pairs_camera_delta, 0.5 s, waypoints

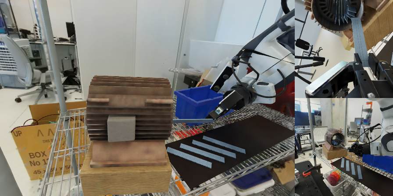R 197 58 441, -81 43 -40, -11 56 82, 22. Camera 365, 7 -91 -42

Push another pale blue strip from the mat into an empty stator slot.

position x=+0 y=-11 z=-4 rotation rx=-1.2 ry=-0.2 rz=+1.2 grip=-22
